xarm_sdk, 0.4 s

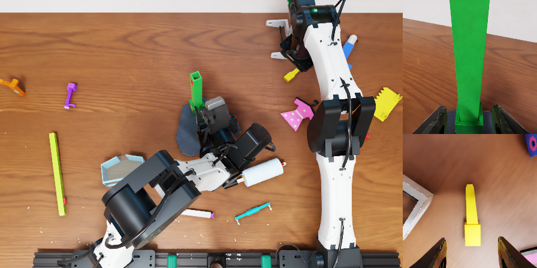R 541 -237 73, 17 -18 -97, -78 -62 -2, 38. L 383 31 111, 88 41 -22, 42 -91 1, 35. Camera 29 36 909, 33 0 -94, 0 -100 0
right.set_servo_cartesian([541.2, -236.7, 73.0, -178.8, -14.5, -51.7])
right.set_gripper_position(357)
left.set_servo_cartesian([383.5, 30.7, 111.2, 178.4, -77.1, 26.6])
left.set_gripper_position(322)

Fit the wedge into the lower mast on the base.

right.set_servo_cartesian([543.4, -239.2, 60.4, -178.9, -14.3, -51.3])
right.set_gripper_position(351)
left.set_servo_cartesian([383.4, 30.8, 111.1, 178.5, -77.1, 26.5])
left.set_gripper_position(317)
